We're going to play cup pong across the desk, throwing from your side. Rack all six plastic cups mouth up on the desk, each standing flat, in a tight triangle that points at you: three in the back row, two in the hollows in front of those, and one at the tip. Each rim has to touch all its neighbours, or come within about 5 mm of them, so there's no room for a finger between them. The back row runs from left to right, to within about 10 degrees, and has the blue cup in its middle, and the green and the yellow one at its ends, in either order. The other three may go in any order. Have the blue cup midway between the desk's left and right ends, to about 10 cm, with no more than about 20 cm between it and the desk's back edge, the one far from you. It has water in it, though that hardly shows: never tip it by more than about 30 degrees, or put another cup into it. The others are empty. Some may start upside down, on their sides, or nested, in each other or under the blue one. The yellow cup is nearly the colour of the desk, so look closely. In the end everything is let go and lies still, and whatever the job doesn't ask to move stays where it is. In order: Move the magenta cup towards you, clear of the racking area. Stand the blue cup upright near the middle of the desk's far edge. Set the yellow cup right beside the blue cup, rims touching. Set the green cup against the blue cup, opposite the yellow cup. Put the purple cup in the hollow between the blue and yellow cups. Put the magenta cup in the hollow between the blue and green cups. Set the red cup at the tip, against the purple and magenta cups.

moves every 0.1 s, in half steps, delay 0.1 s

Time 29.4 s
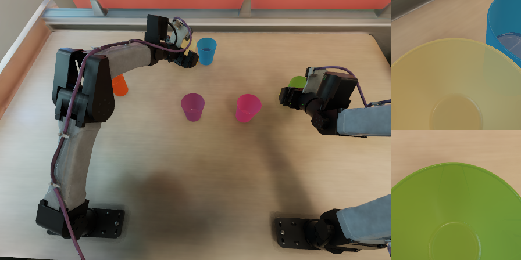C566 R587628344509558581599499490069 L490628397555557561574500433091

R499498498 L483466482
R499480498500500500507 L470434459
R499460498 L458398439
R478434517500490500500 L465350412508500498500
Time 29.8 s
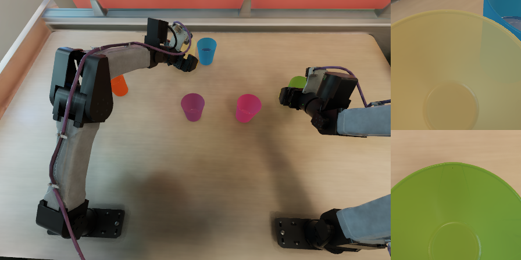C566 R587628344509558581599499490069 L488631391554562557574497433091

R456410535502480499500 L471324396513500496500
R422410561502464499500 L481340372512500497500
R387430573498450501500 L491370363510498497500
R368462576492442500500 L502400350506498498500
